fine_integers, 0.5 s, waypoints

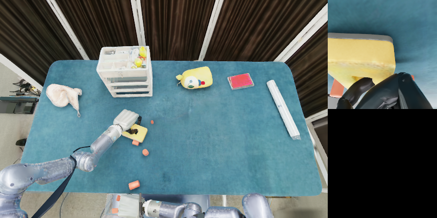R 101 130 -19, -51 10 -86, 3 99 10, 2, tips -19 101 98, -42 111 127, -38 81 81, -50 80 68, -57 81 48. L 458 123 21, -21 -53 -82, 94 -33 -3, 13, tips 12 95 109, 35 112 138, 32 78 86, 43 79 71, 57 78 60. Camera 240 -15 858, 36 1 -93, 3 -100 0
10082,13034,-1883,-30,-26067,-1380,218,-1918,10058,9812,-4188,11106,12742,-3789,8074,8099,-4988,8038,6773,-5702,8121,4832,45777,12298,2144,22126,15881,-7238,1335,1225,9544,10900,3485,11177,13796,3187,7753,8609,4340,7950,7095,5740,7780,5997

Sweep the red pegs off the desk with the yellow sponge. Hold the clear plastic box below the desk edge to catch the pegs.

10069,13027,-1862,-42,-26051,-1397,0,-1935,10055,9847,-4186,11096,12737,-3789,8074,8099,-4988,8038,6772,-5701,8122,4830,38482,14740,2171,22278,15789,-7256,0,1234,9536,10934,3484,11170,13793,3187,7753,8609,4340,7950,7095,5740,7780,5996
